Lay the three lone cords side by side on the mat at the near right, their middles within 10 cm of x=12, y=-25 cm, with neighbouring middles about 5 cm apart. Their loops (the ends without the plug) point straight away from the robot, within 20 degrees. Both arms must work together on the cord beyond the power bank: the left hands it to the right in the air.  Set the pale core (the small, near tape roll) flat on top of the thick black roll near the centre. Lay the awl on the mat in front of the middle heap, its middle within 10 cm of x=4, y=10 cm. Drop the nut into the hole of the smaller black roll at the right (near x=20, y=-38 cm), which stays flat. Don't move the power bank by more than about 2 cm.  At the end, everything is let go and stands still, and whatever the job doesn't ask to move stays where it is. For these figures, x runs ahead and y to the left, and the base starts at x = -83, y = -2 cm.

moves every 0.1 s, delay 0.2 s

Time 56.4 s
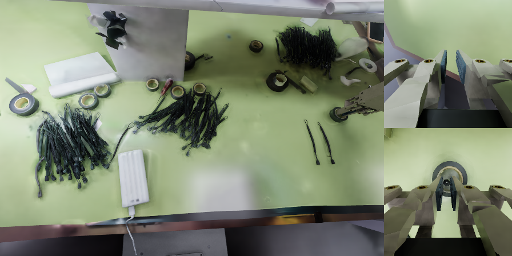C565 R649634331506598520595500469010e638507273 L371610281450582473584554510014e388504259 E492565

R500500500500500500513
R500500500500500500510
hold
hold
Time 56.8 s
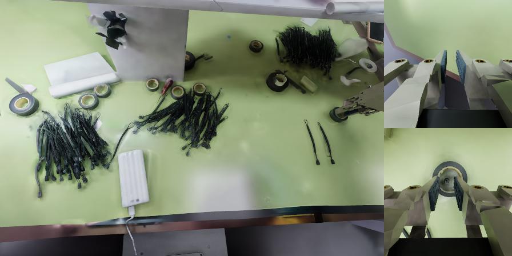C565 R649634331506598520595500469021e637507273 L371610281450582473584554510014e388504259 E492565

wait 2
R500487500
R500474500
R492463490500500500512
R484456478500500500512
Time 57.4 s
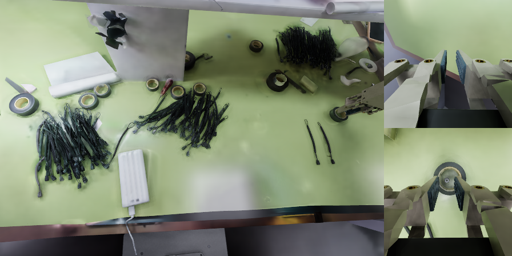C565 R649630331506598519595500470022e637504271 L371610281450582473584554510014e388504259 E492565

R490473486501500500509
R498493498
hold
hold
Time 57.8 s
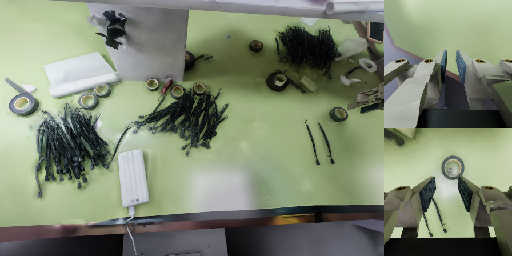C565 R645617326506598520595500470033e634494264 L371610281450582473584554510014e388504259 E492565

hold
L502503507502502500500e502501501
L509510528508506500500e506505504
L522518552514511498500e511510508
L541524571518517495500e515515511
L563525582521521492500e518519512
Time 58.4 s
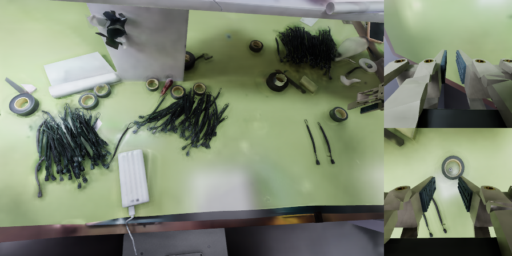C565 R645617326506598520595500470033e634494264 L375613290450585484585552509014e390506260 E492565

L587524582522523487500e520521512
L609521574521525483500e521523512
L625515557519526480500e522524510
L632508536515526478500e521523508
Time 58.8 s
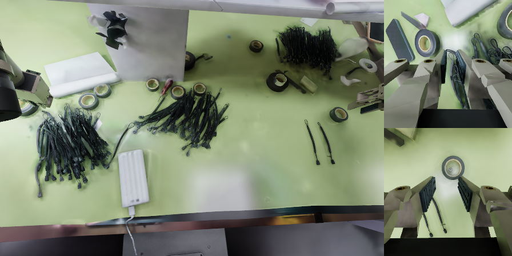C565 R645617326506598520595500470033e634494264 L408623324467590527593536494014e398514265 E492565

L626502516510524479500e519522507
L609498500507520482500e516520505
L583496492504515485500e512515503
L548497492502509491500e507508502
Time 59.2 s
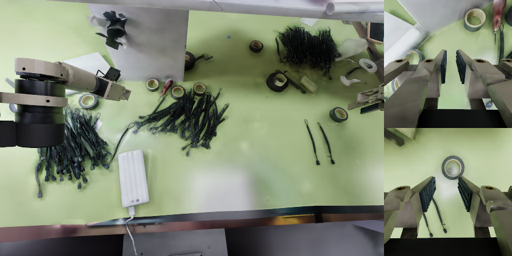C565 R645617326506598520595500470033e634494264 L469625336516585550591506460014e407523268 E492565

L516499497501503497500e503503501
L503500499
hold
hold
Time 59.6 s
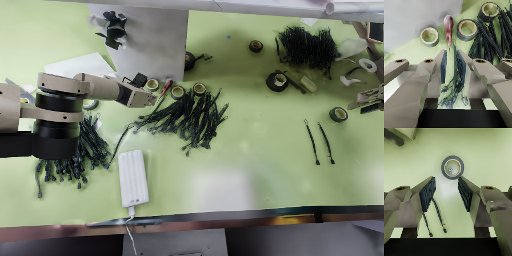C565 R645617326506598520595500470033e634494264 L481624333527583550588500453014e408526269 E492565

hold
L494501494e494498500
L484501481500498501500e481496500
L484499478e479496500
L493499489e489498500
L498500498
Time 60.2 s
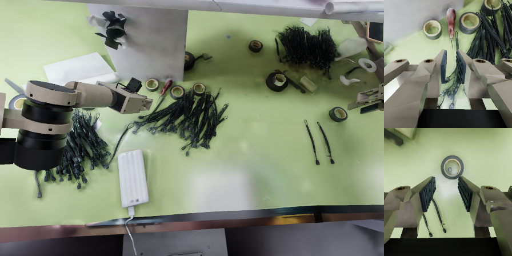C565 R645617326506598520595500470033e634494264 L476624328525583550589501454014e405525269 E492565

hold
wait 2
L500500500500500499506
L500499500500500499506
L500499500500500500505
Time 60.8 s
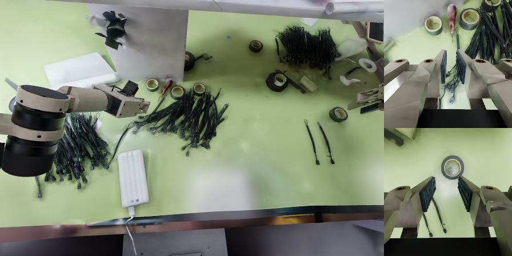C565 R645617326506598520595500470033e634494264 L475624327525583550589500454015e403525269 E492565

hold
hold
hold
hold
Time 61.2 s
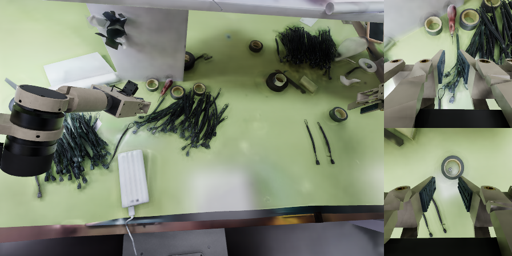C565 R645617326506598520595500470033e634494264 L475623327525583550589500454019e403526269 E492565

hold
L501501503e502502500
L503502510e506506502
L506504518501500501500e510513503
L508506524501500502500e514519504
L510508527501500502500e517522504
L512509528e519525503
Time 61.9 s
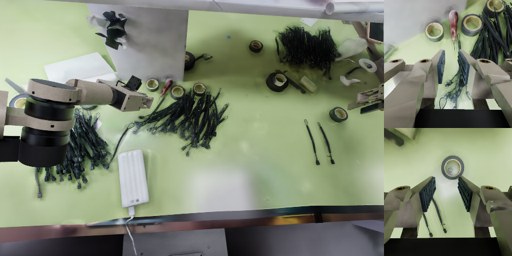C565 R645617326506598520595500470033e634494264 L477624333525583551589502454019e405529270 E492565

L512510526e520526501
L512511522e520527500
L511511518499500499500e519526498
L510511514498500498500e517523497
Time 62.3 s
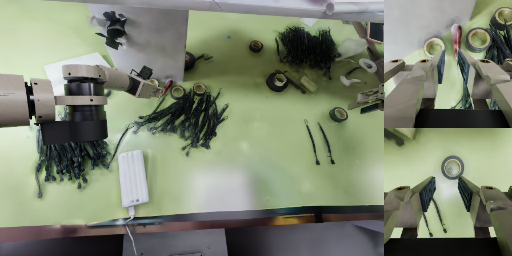C565 R645617326506598520595501470033e634494264 L482628344523582552589503454019e413539270 E492565

L508510510e515519497
L506508506499500498500e511514497
L504505503e506508498
L501502501e503504499
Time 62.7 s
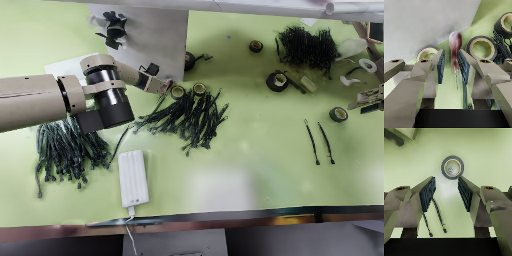C565 R645617326506598520595501470033e634494264 L486633350526583550589500454019e420548269 E492565

hold
hold
hold
hold
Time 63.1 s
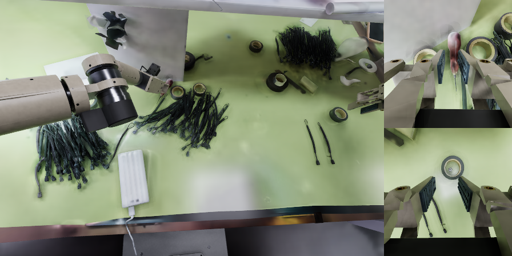C565 R645617326506598520595501470033e634494264 L487633350526583550589500454019e421550268 E492565

L501500500
L502500500
L503501501
L503501501
L502501500
hold
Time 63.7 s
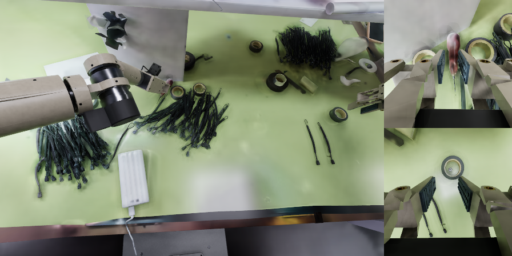C565 R645617326506598520595501470033e634494264 L488633351526583550589500454019e422551268 E492565

L501501500
L501502500
L500503500
L500503500
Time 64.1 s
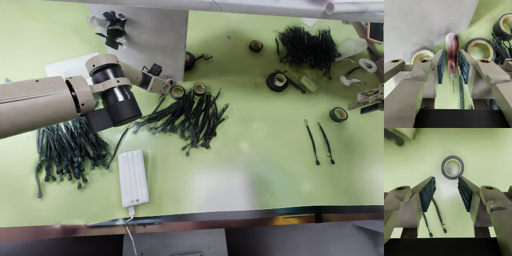C565 R645617326506598520595500470033e634494264 L488634351526583550589500454019e423551268 E492565

L500503500
L500502500
L500502500
L500503500
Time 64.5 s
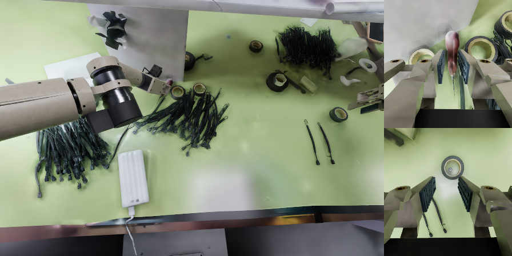C565 R645617326506598520595500470033e634494264 L488635351526583550589500454019e423552268 E492565

L500503500e504506498
L500500500
L500500500
hold
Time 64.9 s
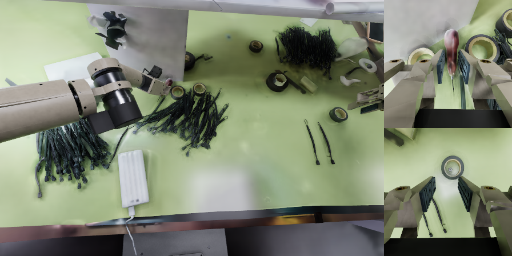C565 R645617326506598520595500470033e634494264 L488635350526583550589500454020e423553268 E492565

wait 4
L500501500
L500502501
hold
L500502500
L500503500
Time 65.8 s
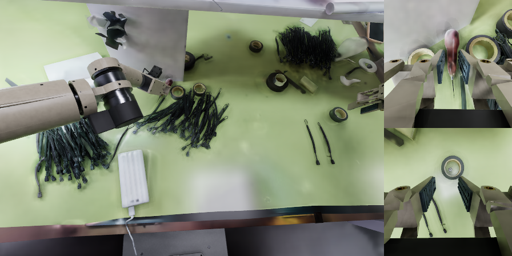C565 R645617326506598520595500470033e634494264 L488636351526583550589500454020e423553267 E492565

L500503500
L500502500
hold
L500502500
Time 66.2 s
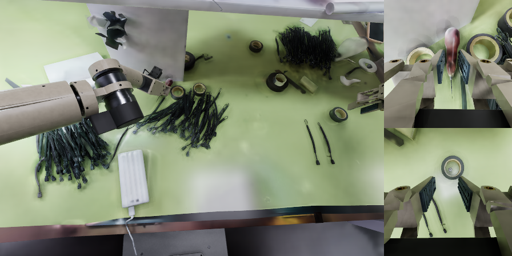C565 R645617326506598520595500470033e634494264 L488637351526583550589500454020e424554267 E492565

L500503500
L500503500
L500502500
L500500500
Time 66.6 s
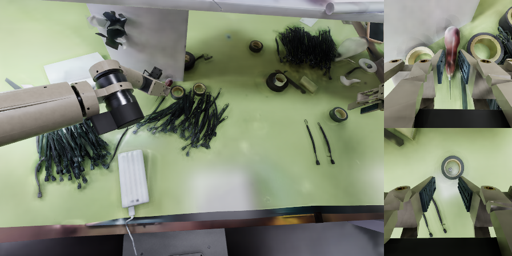C565 R645617326506598520595500470033e634494264 L488637351526583550589500454021e424555267 E492565

hold
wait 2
L500500500500500500489
L500500500500500500489
L500500500500500500490
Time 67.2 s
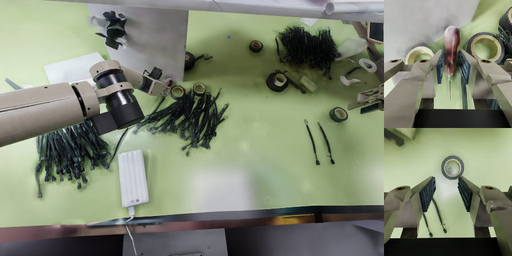C565 R645617326506598520595500470033e634494264 L488638351526583550589500454020e424555267 E492565

L500500500500500500491
L500501500500500500491
L499488498
L498474496
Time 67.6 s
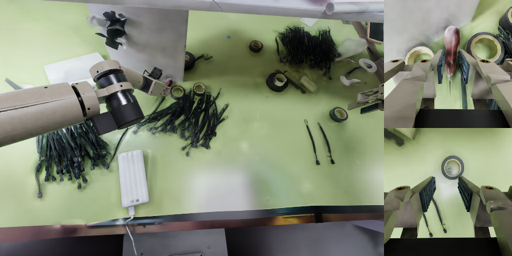C565 R645617326506598520595500470033e634494264 L488638351526583550589500454020e423554267 E492565

L497465483
L497462470
L506460471
L517461475
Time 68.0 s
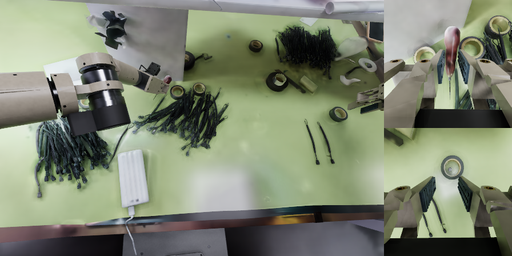C565 R645617326506598520595500470033e634494264 L487626345526583549589500454020e418544269 E492565

L512478487
L503495498
hold
hold
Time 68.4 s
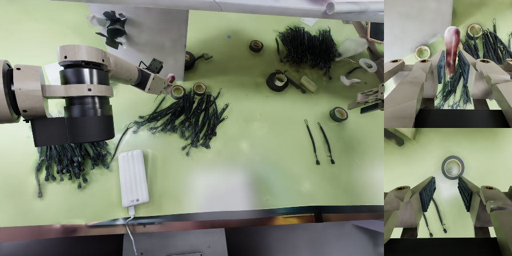C565 R645617326506598520595500470033e634494264 L491614337526583550589500454020e415533269 E492565

hold
L507504494500503500490e501502500
L525513477499512502490e506509500
L546522456498523503490e513517500
L561526439497530502490e517523499
L567525427498534501490e520526497
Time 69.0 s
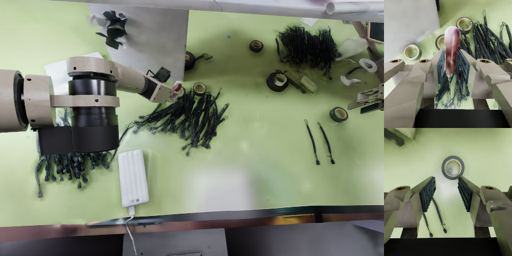C565 R645617326506598520595500470033e634494264 L498618329531584545582501442020e417536269 E492565

L566520421499535499490e520526496
L558513425500531497490e518524495
L544506439500524496490e514519495
L526503462500515498490e509511496
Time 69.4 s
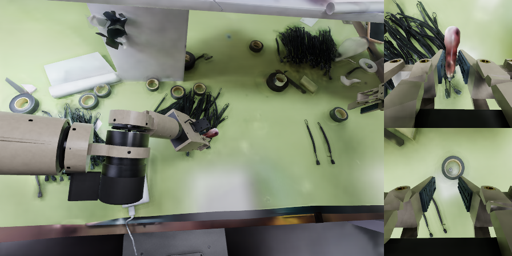C565 R645617326506598520595500470033e634494264 L525627297548584524543501410020e425546267 E492565

L510501485500505499490e504504498
L502500497
hold
hold
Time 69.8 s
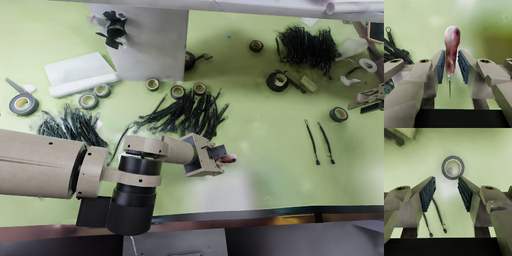C565 R645617326506598520595500470033e634494264 L534629284554583514526500403020e428550266 E492565

hold
L500509500e501505499
L500525500e503515498
L500528500e503517497
L499514499e502508499
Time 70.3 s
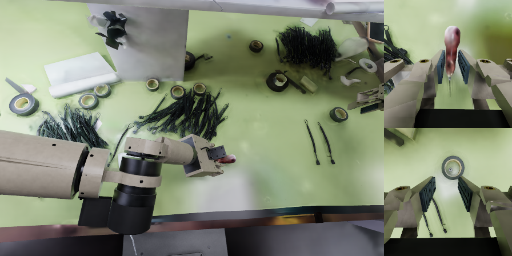C565 R645617326506598520595500470033e634494264 L534632284554583515526500403020e428551266 E492565

L500503499
hold
hold
hold
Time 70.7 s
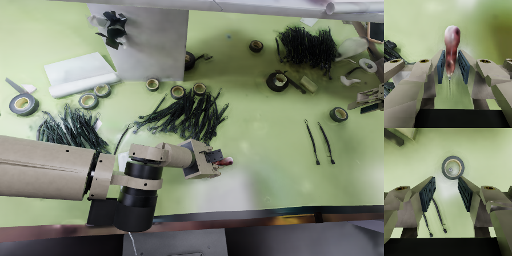C565 R645617326506598520595500470033e634494264 L534637284554583515526500403020e429555265 E492565

L500500500500500500514
L500500500500500500512
L500500500500500500509
hold
hold
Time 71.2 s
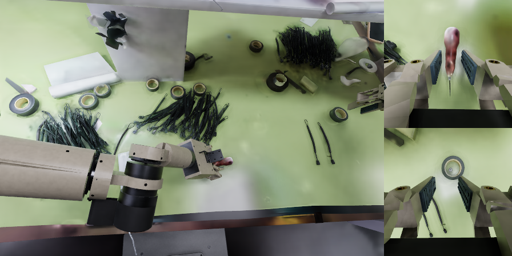C565 R645617326506598520595500470033e634494264 L534637284554583515526500403030e429555265 E492565

hold
L500486500
L500472500
L492472503499497502494
L484477505497494503494
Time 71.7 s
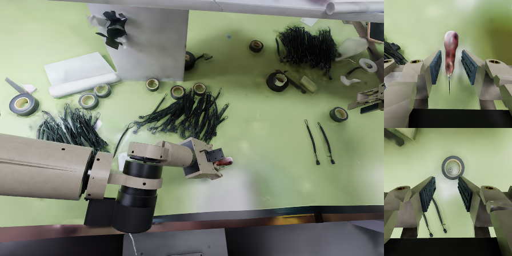C565 R645617326506598520595500470033e634494264 L534633283554583514526499404030e428552265 E492565

L482477505497492503500
L482477505497492504500
L490487503498496502500
L499496501
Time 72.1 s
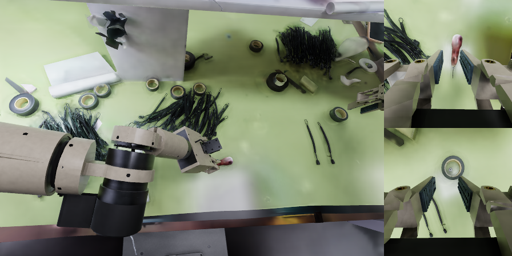C565 R645617326506598520595500470033e634494264 L526622285547587516537497407025e426544267 E492565

hold
hold
L493502506499497502500e498500501
L472505522497490505500e492501502
L447508537494481509500e484501505
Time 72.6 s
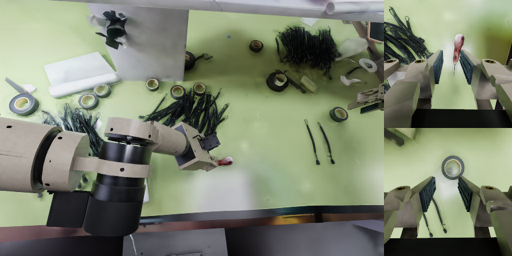C565 R645617326506598520595500470033e634494264 L525621287546587516539497408025e424542267 E492565

L426510542491474512500e479502505
L412510538488470513500e474503506
L405509528486469513500e472503505
L408507514486471513500e472503504
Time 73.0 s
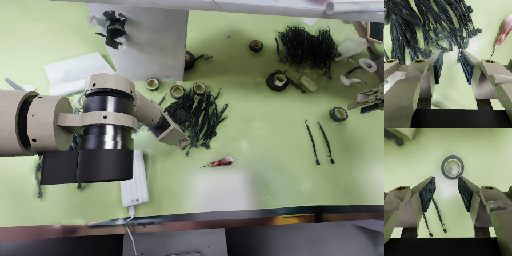C565 R645617326506598520595500470033e634494264 L494625304523596517571496429025e417543269 E492565

L419503503486475511500e476503503
L439501497488481508500e481503501
L465500496493488504500e488502501
L488500499498496501500e494500500
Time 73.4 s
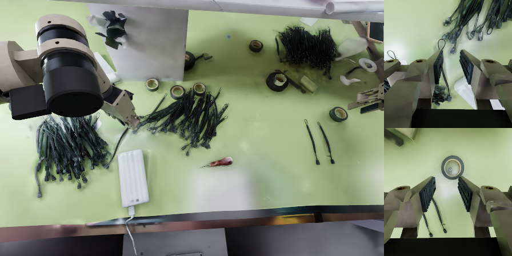C565 R644617326506598520595500470033e634494264 L460627308501600502592500461025e407544271 E492565

L498500500
hold
hold
hold
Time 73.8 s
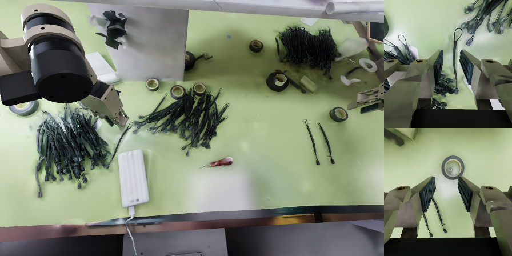C565 R645617326506598520595500470033e634494264 L457627308500600500593500464025e405545271 E492565

L499512496e497508500
L498534487e491524500
L499538484499501500500e490528499
L500519491e496514499
L500504498
hold
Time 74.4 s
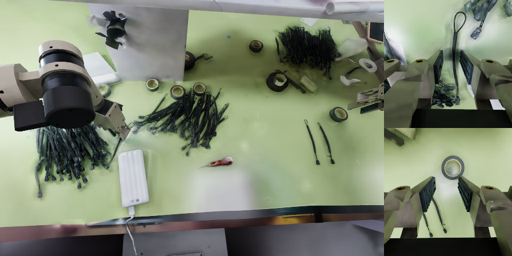C565 R645617326506598520595500470033e634494264 L456639304500600500593500463025e402552271 E492565

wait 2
L501501500500501500492
L501501499500501500492
L501501499500500500494
L502501500
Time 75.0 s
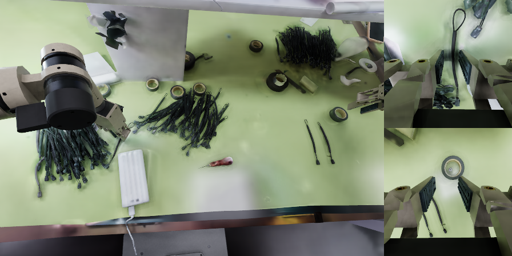C565 R645617326506598520595500470033e634494264 L456639303500600500593500463021e402553271 E492565

L501502500
hold
hold
L500501500
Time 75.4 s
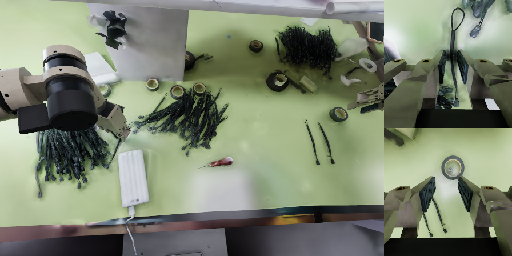C565 R645617326506598520595500470033e634494264 L457639303500600500593500463018e403553271 E492565

L500502500
hold
L500500500
hold
L500499500
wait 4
L500501500500500500489
L500501500500500500489
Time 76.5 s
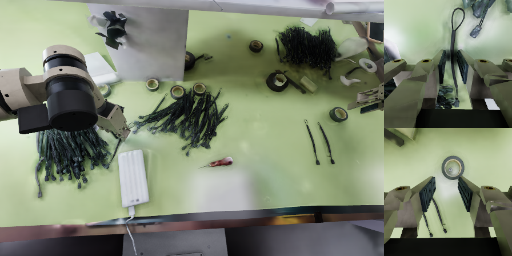C565 R645617326506598520595500470033e634494264 L457639303500600500593500463018e403553271 E492565

L500500499500500500494
hold
hold
hold
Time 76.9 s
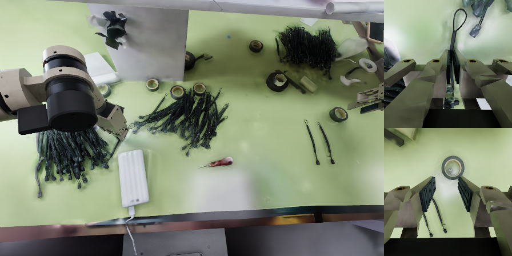C565 R644617326506598520595500470033e634494264 L457639303500600500593500463005e403552271 E492565

L500482500
L500463500
L508465500500496500500
L517475498500492500500
L519478497500491500500
